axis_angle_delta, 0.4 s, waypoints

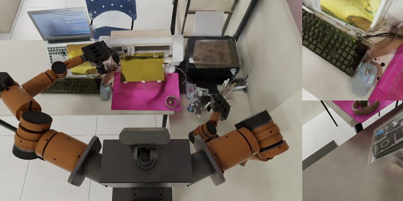R 357 -357 131, 19 69 -69, -22 72 66, 0, tips -100 -87 134, -89 -100 133, -43 -75 96, -37 -90 43, -19 -109 34. L 563 255 257, -15 -4 -99, 94 -31 -13, 85, tips -97 67 155, -127 154 152, -104 175 151, -37 90 43, -18 109 35. Camera -223 -21 1391, 43 0 -90, -1 -100 -1

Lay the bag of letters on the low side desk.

right position: -7.0 3.5 -3.6; rotation: 0.38 0.92 -0.11 9.3; thumb: 0.0 0.0 0.0; index: 0.0 0.0 0.0; middle: 0.0 0.0 0.1; ring: 0.0 0.0 -0.1; little: 0.0 0.0 0.0
left position: 0.3 10.2 -2.9; rotation: 0.90 -0.42 -0.08 13.7; gripper: 8.7; thumb: 0.0 0.0 0.0; index: -0.3 0.3 -0.1; middle: -0.3 0.3 -0.1; ring: 0.0 0.0 0.0; little: 0.0 0.0 0.0
